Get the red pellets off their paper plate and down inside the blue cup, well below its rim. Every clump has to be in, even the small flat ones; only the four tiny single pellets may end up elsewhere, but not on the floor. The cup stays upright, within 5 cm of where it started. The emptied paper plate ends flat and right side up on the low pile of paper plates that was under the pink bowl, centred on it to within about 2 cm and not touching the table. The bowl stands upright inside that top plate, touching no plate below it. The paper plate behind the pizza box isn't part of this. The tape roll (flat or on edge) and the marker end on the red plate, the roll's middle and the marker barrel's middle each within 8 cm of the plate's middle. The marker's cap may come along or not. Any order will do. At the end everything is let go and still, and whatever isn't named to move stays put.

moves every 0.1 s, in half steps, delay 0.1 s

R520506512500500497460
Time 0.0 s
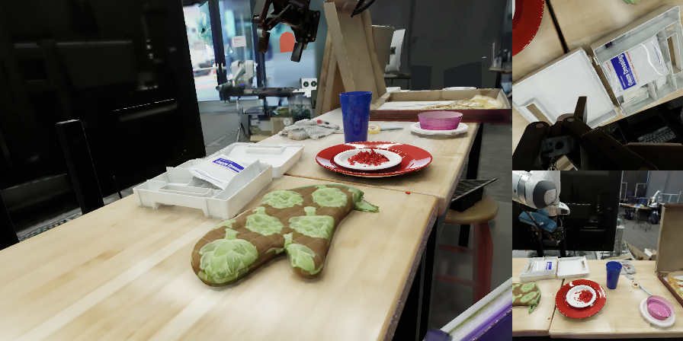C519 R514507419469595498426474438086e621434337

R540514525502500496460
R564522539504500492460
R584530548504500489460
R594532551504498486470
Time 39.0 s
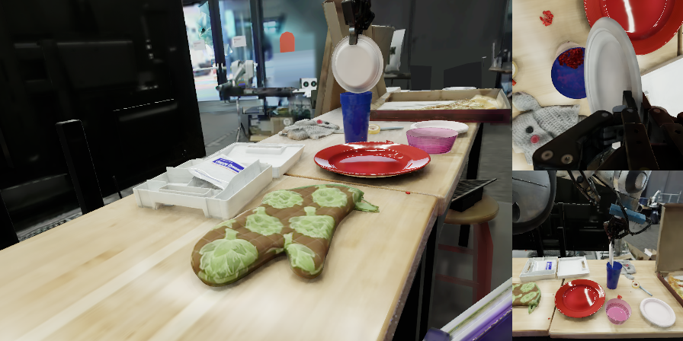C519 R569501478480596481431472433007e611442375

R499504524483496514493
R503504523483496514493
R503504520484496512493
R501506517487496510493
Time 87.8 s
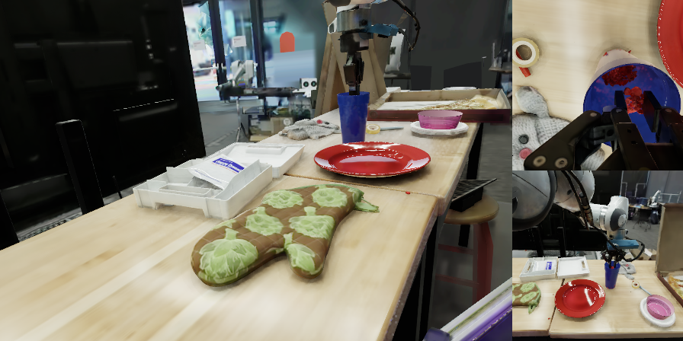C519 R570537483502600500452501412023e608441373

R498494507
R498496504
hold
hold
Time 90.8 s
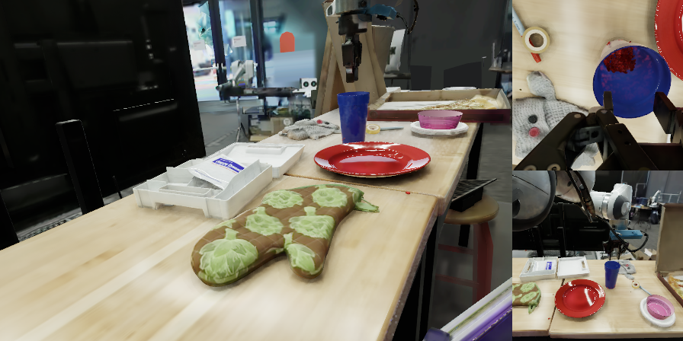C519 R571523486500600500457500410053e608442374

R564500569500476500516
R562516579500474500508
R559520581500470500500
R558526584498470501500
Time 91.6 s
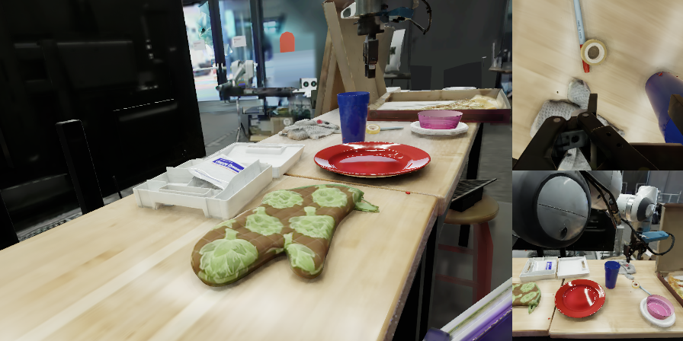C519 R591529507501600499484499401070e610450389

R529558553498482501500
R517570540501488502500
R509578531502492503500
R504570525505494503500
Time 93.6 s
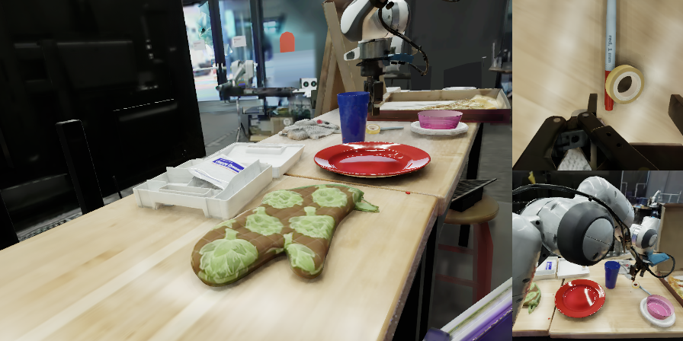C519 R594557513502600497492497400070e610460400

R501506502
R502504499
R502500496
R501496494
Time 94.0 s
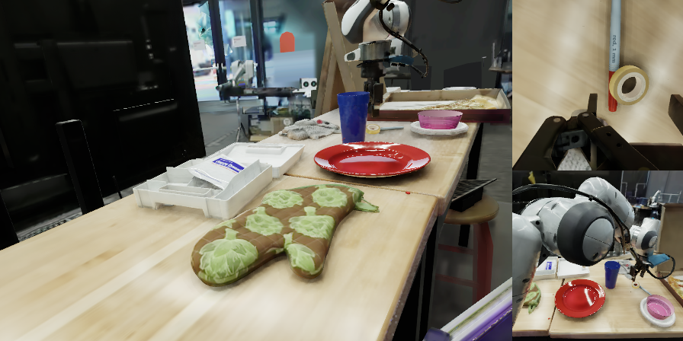C519 R594558514500600499492499400070e610460400

R499494493
R499492493
R499494496
hold
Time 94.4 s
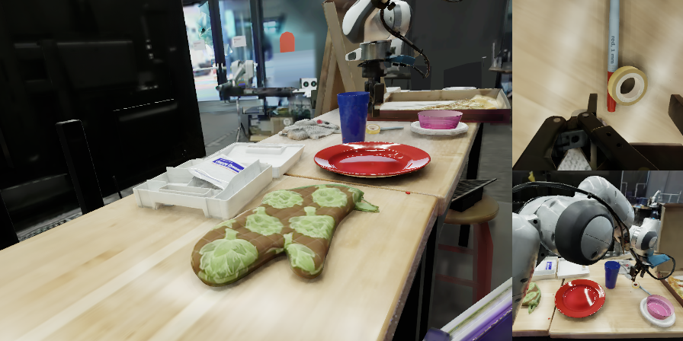C519 R594557514500600500492500400070e610459400

hold
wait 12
R500520503
R500538503
R500538503
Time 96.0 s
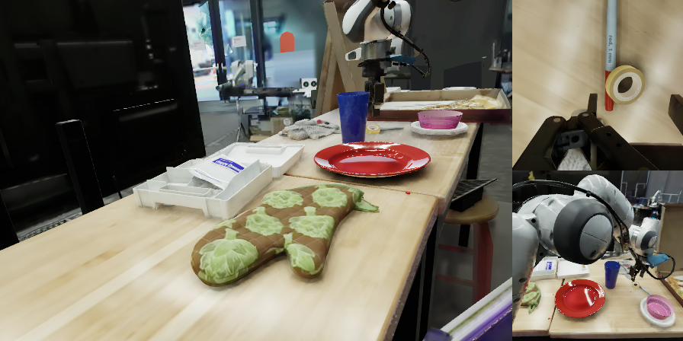C519 R594559513500600499492499400070e610460400

R498544501
R500542500
R500538500
R499532498
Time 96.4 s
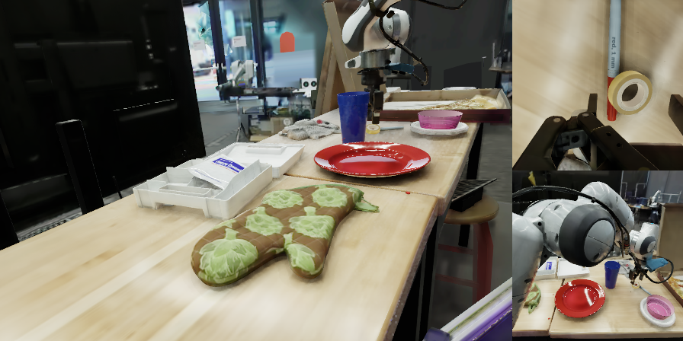C519 R594565514500600499492499400070e609461401

R499526498
R499522498
R499520498
R499520498
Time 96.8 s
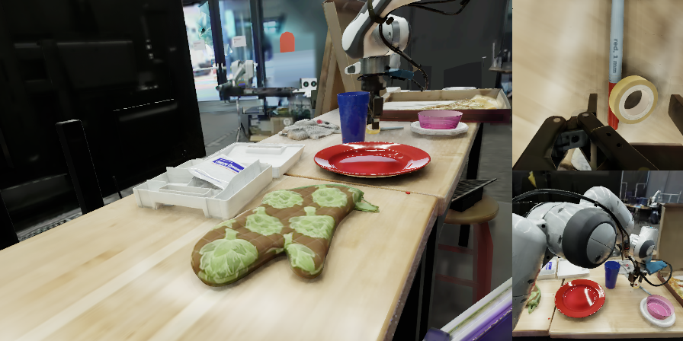C519 R594568514500600499492499400070e609462402

R499522498
R499518498
R499512498
R499506498
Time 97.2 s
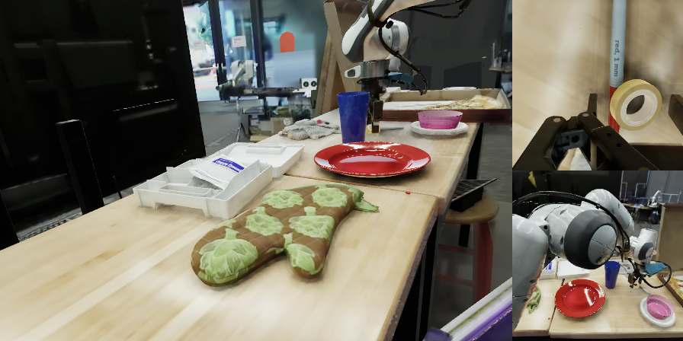C519 R594571514500600499492499400070e609463403

R499502498500500500460
R500500497500500500460
R500500497500500500460
R500500497500500500460
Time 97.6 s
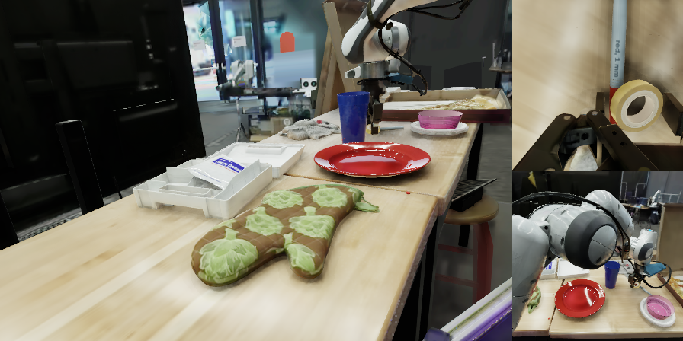C519 R594571514500600499492499400048e609463403

R500500497500500500460
R500500497500500500460
R500500497500500500460
R500500497500500500460
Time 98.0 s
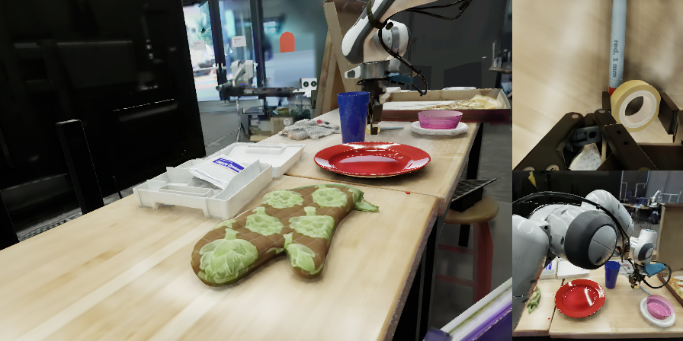C519 R594571514500600499492499400047e609463403

hold
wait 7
R500476497
R500452500
R506418488
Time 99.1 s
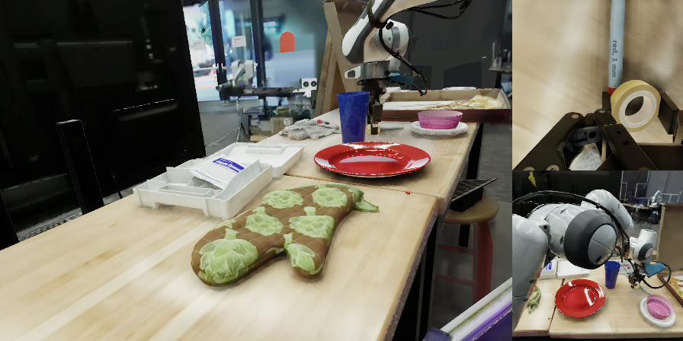C519 R594570514500600500492500400047e609462402

R510390474
R522398447
R535418424
R543440405
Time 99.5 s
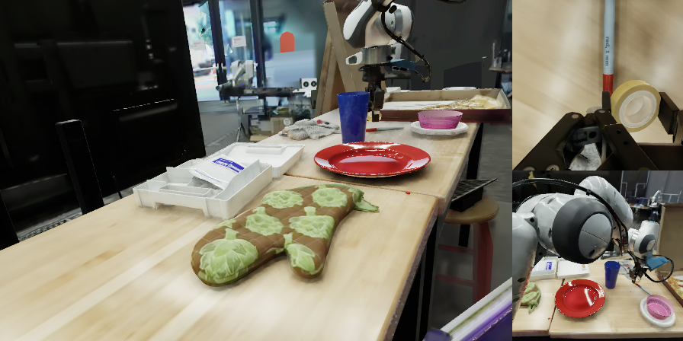C519 R595557510500600501492501400047e610456396

R536464423
R535472422
R535474422
R537474415
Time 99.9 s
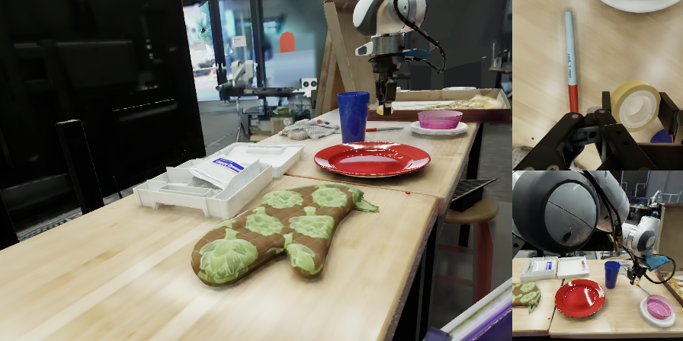C519 R600554497500600498491498400047e613448386

R530476435
R521474430
R513474423
R510474413
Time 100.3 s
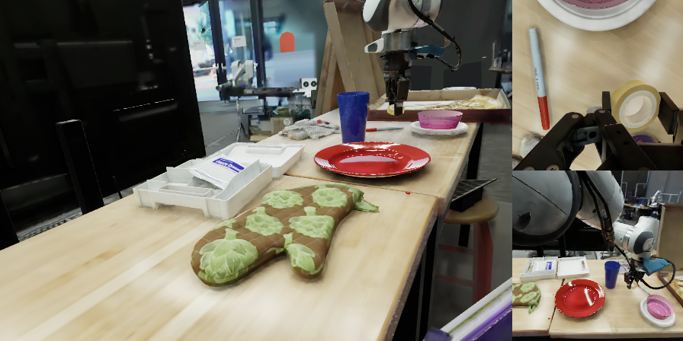C519 R603552487500600497491497400047e614443378

R508476433
R495478432
R481480431506498498490
R468484424506498498490
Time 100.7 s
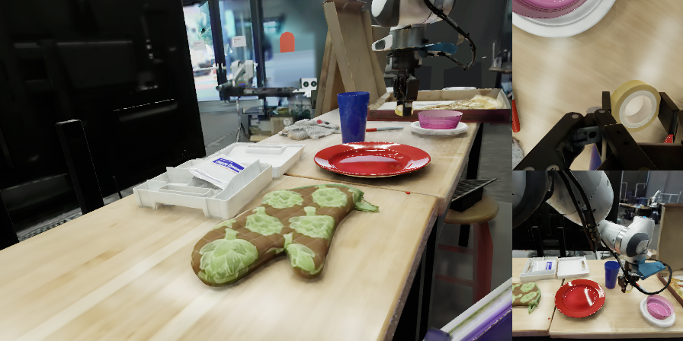C519 R603551476499600497492497400047e615439368

R473484443506500498490
R464484444506502498490
R459486445506502498490
R447488440505502496490
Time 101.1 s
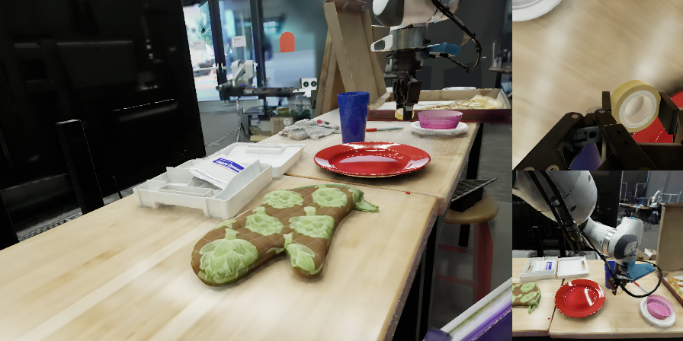C519 R597552463499600497494497400047e616436359

R458488457505504496490
R455486456506504498490
R454486455508504497490
R447488445506504498490
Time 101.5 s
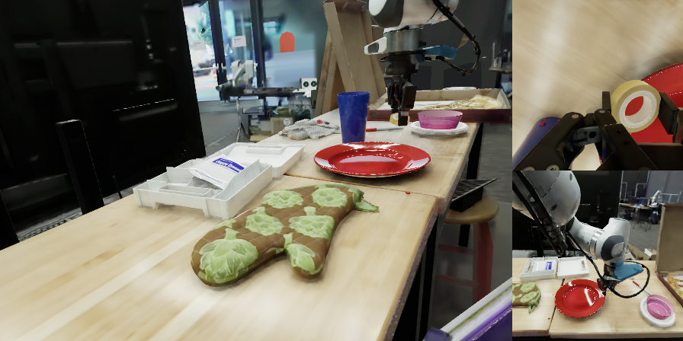C519 R591553455499600497494497400047e616435353

R456486461506504498490
R454486458506504498490
R450486456507504499490
R441488447507504499490
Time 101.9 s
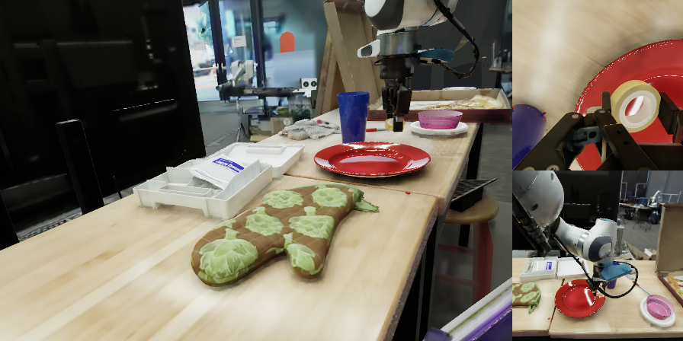C519 R584554446500600497494497400047e616434347

R452486462507504499490
R449484458506504501490
R445484457506504501490
R438486450506504501490
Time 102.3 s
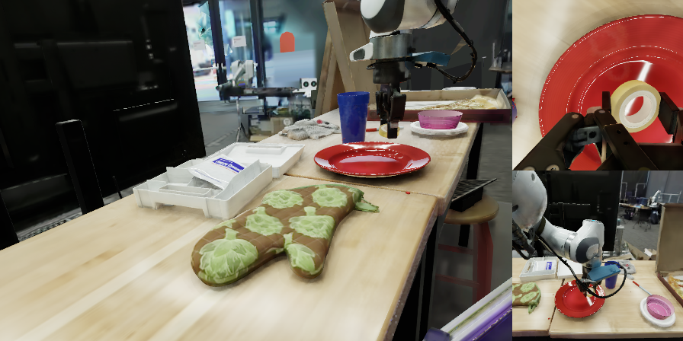C519 R577556437501600497494497400047e617434342

R449484464506504501490
R449498464506504501490
R451508467506504501490
R455512472506504501490
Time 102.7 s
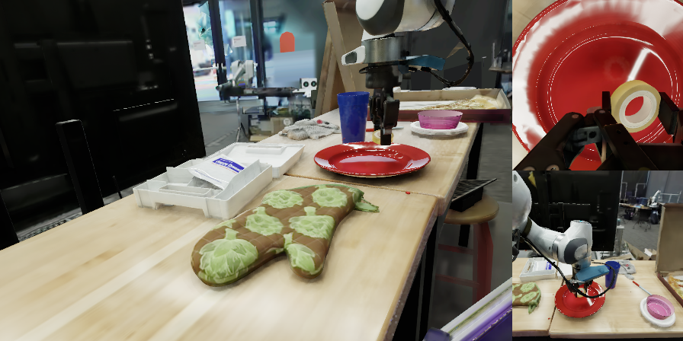C519 R570558429501600497494497400047e617434338

R462522481506504501490
R471524495506504501490
R477524506506506501490
R479524512504504502490
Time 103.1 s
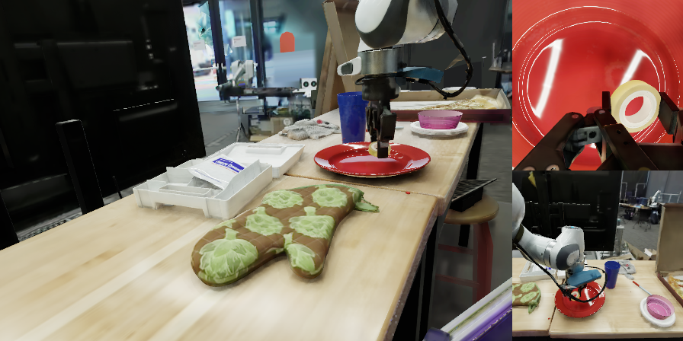C519 R568563424501600498494498400047e616434338

R477514516
R476512519
R478508520
R478508520
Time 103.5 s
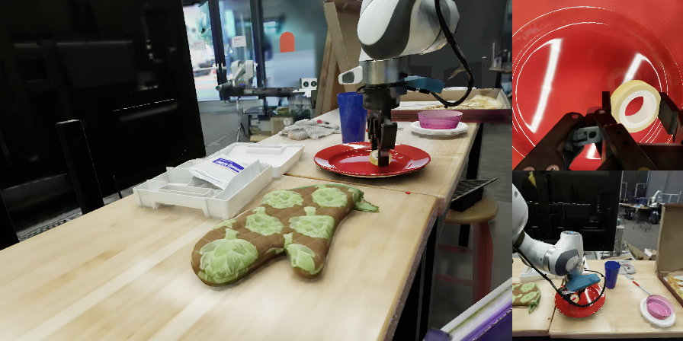C519 R568567424501600498494498400047e615434340

R478508520
R478508520
R478508520
R479502522
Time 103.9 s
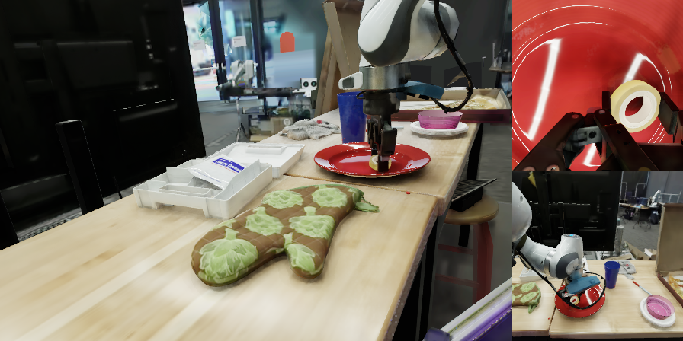C519 R568570423500600498494498400047e615434342

R479496522
R479494522
R478494520
R478494520
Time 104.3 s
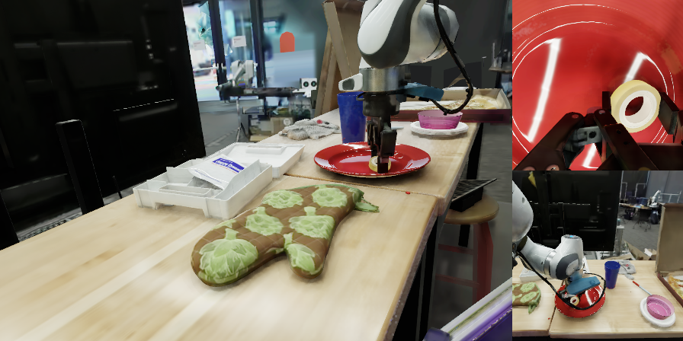C519 R567570424500600499493499400047e614434343

R480494520
R485494517
R491494515
R497496510
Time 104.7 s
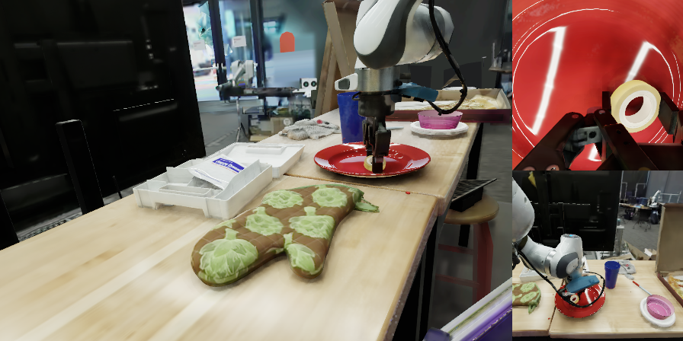C519 R564570426499600499492499400047e613434345

R502496506
R506498501
R507498499
R509498498
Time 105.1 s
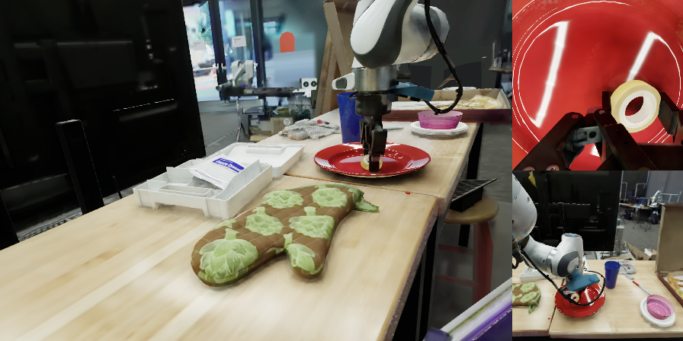C519 R564570426499600500492500400047e613434345

R509498498
R508498497
R505498496
R505498496
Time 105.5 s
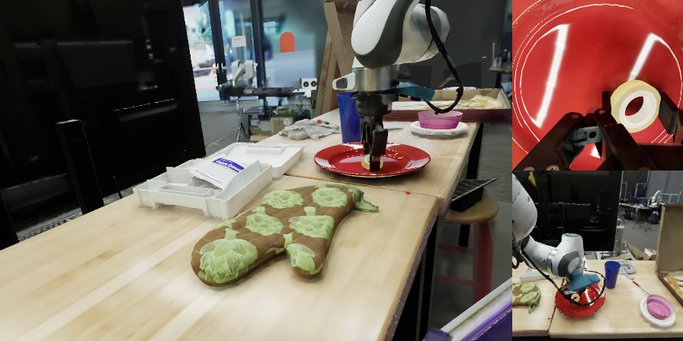C519 R565570427500600500492500400047e613434345

R503498495
R503498498
R503498498
hold
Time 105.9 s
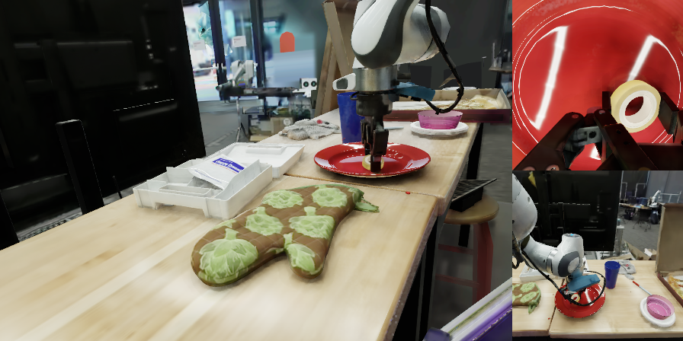C519 R565570426500600499492499400047e613434345

hold
hold
hold
hold
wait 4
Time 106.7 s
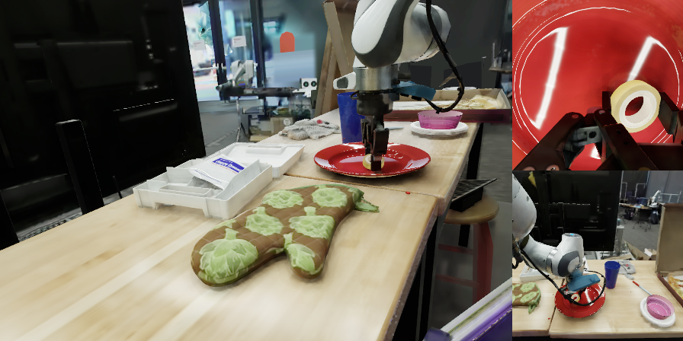C519 R565569426500600499492499400047e613434345

hold
hold
hold
R498500501500500500517
R498500501500500500517
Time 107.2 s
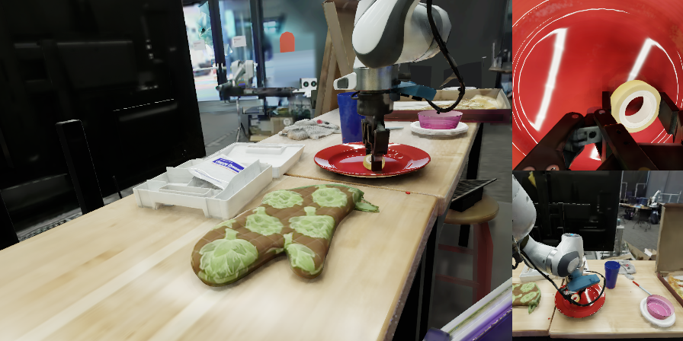C519 R565569426500600499492499400047e613434345

R498500501500500500517
R498500501500500500511
hold
hold
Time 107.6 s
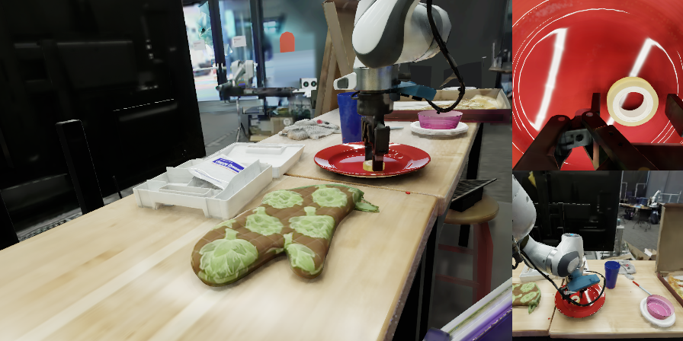C519 R565569426500600499492499400064e614434344

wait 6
R498476501
R498454501
R511426517500500500476
R526404533500500500476
R544414552500500500479
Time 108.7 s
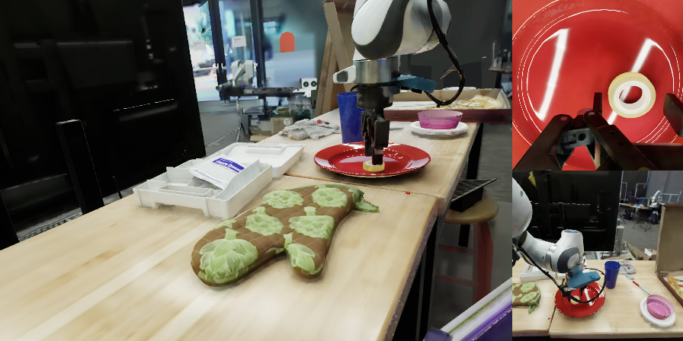C519 R566562428501600500492500400052e615434341

R556432565498500501488
R563452570
R546474552
R543480555496496501500
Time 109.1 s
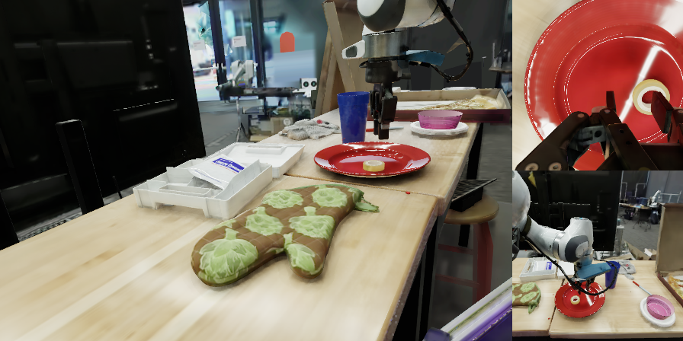C519 R574552437501600502490502401040e617434338

R541480559496494501500
R549478571496494501500
R537484557496496501500
R541486562494496499500
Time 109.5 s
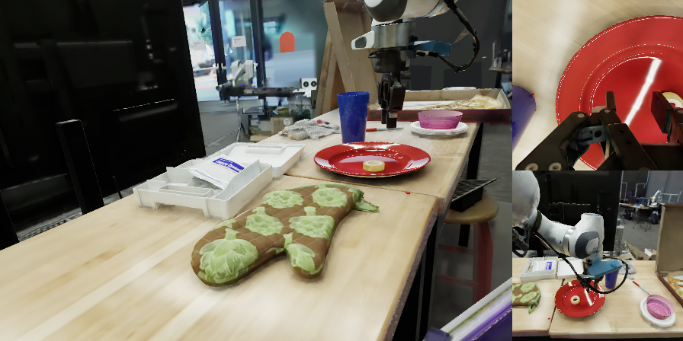C519 R582548445500600502490502401040e618434341

R542486566494496499500
R549480576494496499500
R538488561494496502500
R537490570494496502500
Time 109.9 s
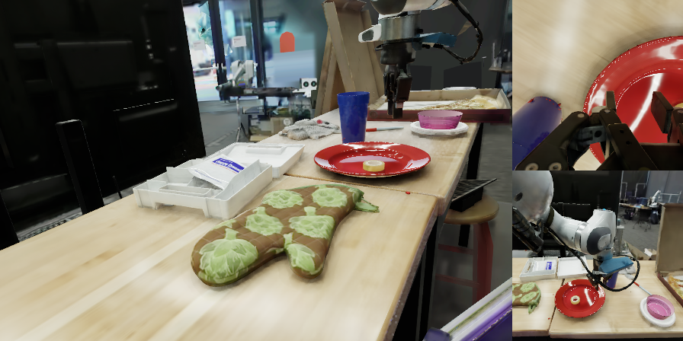C519 R588545452501600502490502401040e618434344

R537494576493496501500
R540494586494496499500
R530500570494496499500
R528506577494494499500
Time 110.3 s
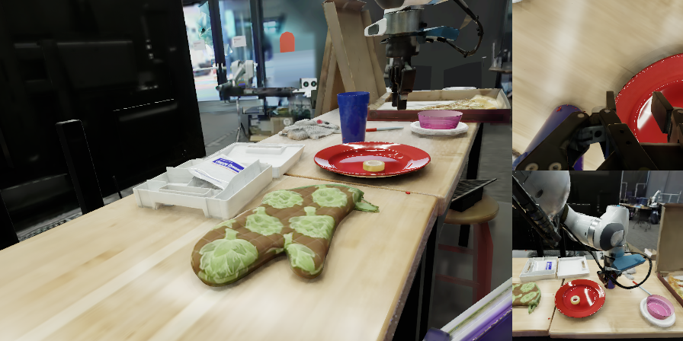C519 R594542463501600502490502401040e617435352

R527510583494494499500
R530510596496494501500
R523512578496496501500
R520518584493496501500
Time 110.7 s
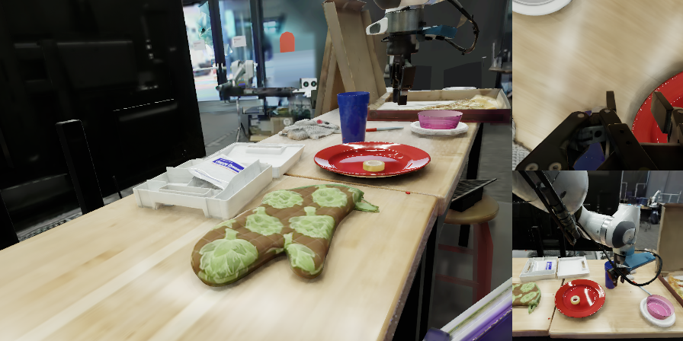C519 R598541472501600502490503401040e616436359

R514522588493496501500
R512524600494496502500
R508524581494496502500
R506530585494496502500
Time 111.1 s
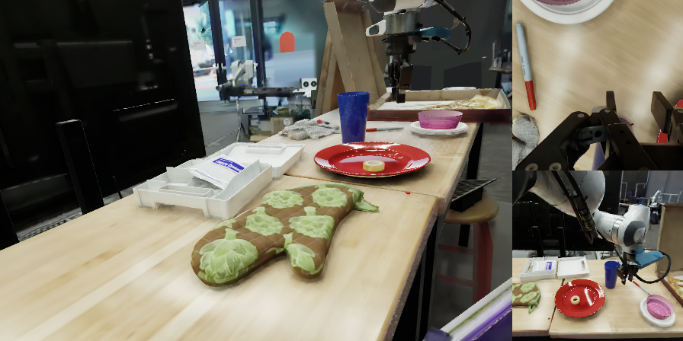C519 R601542483502600502490502401040e615439368

R502534590494496502500
R501534601495496504500
R500532581494496505500
R498534585494496505500
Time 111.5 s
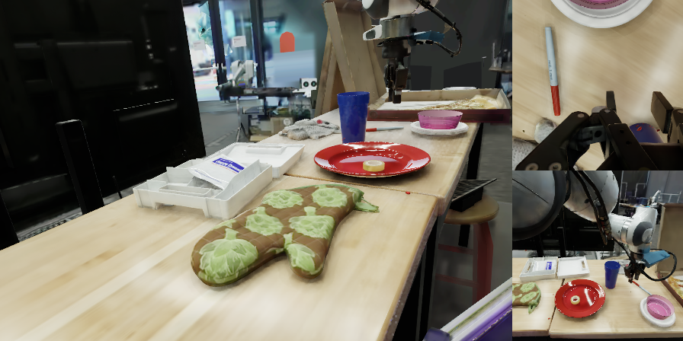C519 R602544494503600502490502400040e613443378

R498536591494496505500
R497536599495496507500
R496534582495496507500
R494538576495496507500
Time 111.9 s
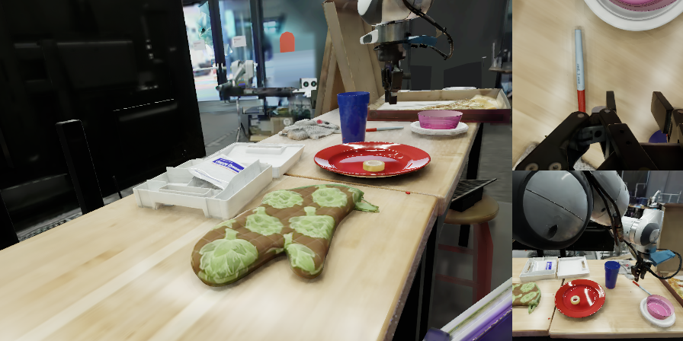C519 R604547505503600502490502400040e612449388

R493540569495496507500
R491538563495496507500
R492536557495496507500
R490534549495496507500
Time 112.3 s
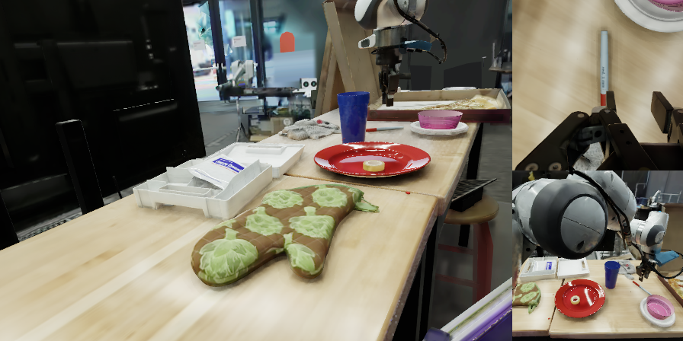C519 R605549512503600501490502400040e612454395

R490530539497496505500
R487532528497496505500
R488536520497496505500
R487538513495496507500
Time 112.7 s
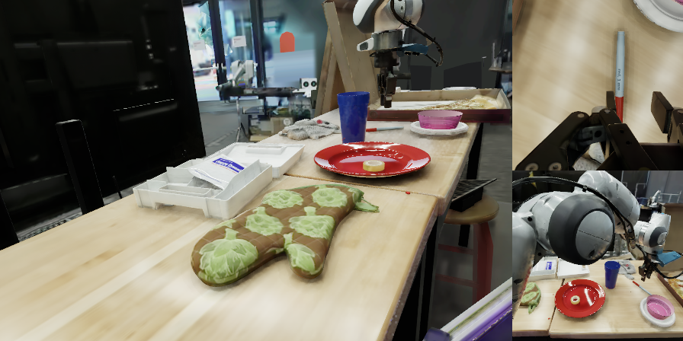C519 R605551516503600501490502400040e612458399

R487540513495496507500
R487540513497496505500
R486536511497496505500
R487530510497496505500
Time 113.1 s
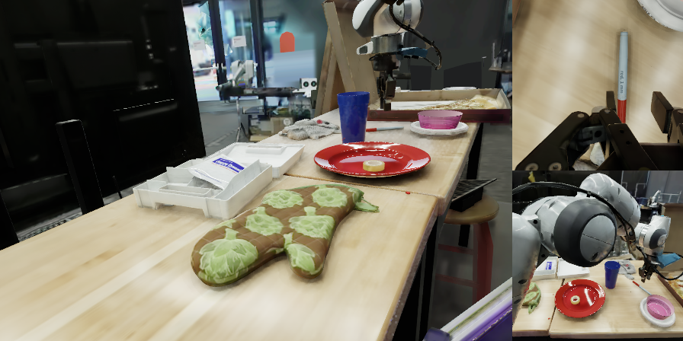C519 R605554517503600500490501400040e612459400

R487524510498496507500
R487522510498496507500
R486520508498496507500
R486520508498496507500
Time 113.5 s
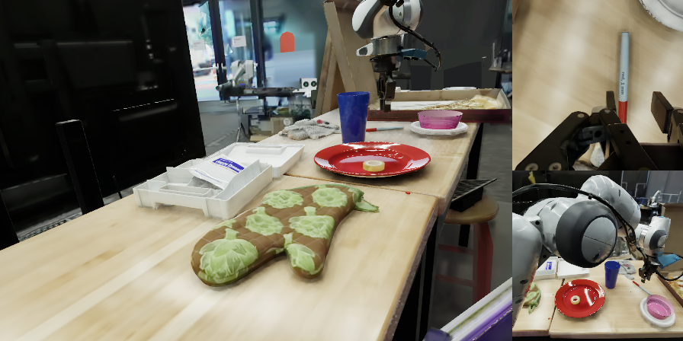C519 R605555517502600500490500400040e612460401

R491520507
R494514505
R497508502
hold
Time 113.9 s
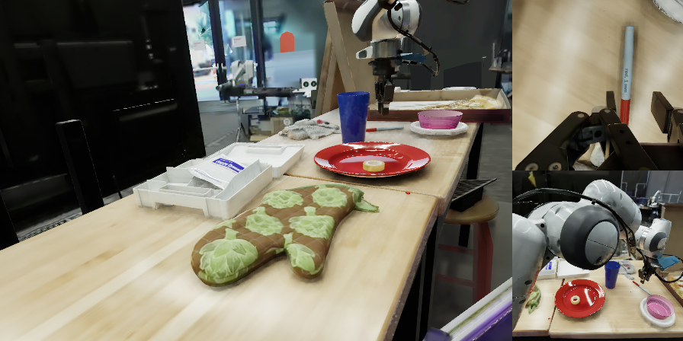C519 R604558518500600499492499400040e611462402

R497496500
R499494498
R499496496
R499498496
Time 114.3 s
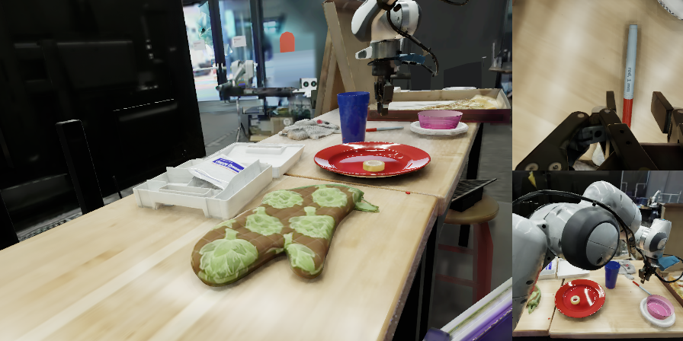C519 R604557519500600500492500400040e611462402

R501500494
R501500494
R502498496
R502498496
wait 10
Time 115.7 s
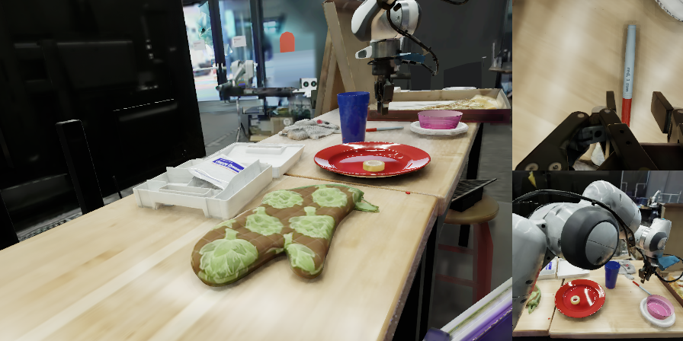C519 R604557518500600499492499400040e611462402

hold
hold
hold
hold
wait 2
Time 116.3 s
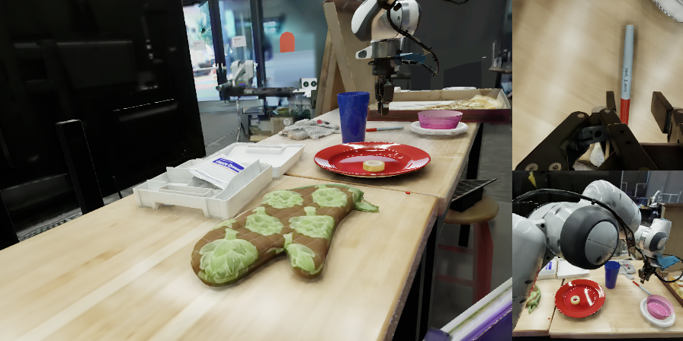C519 R604557518500600499492499400040e611462402

hold
R498520501
R498538501
R498536501
R498544507
R497544512
R496546514504498499500
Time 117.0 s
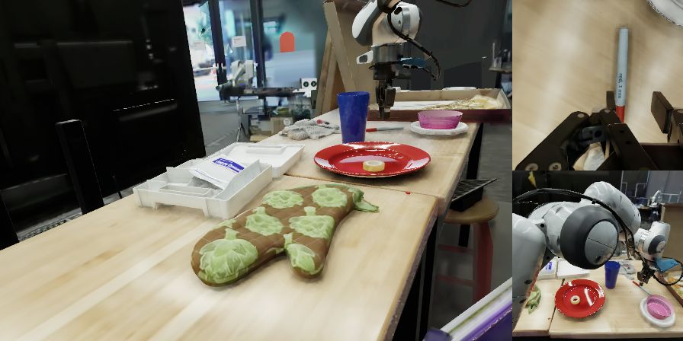C519 R604561516500600498492498400040e611462402

R497544515
R495540517
R495534517
R495532517
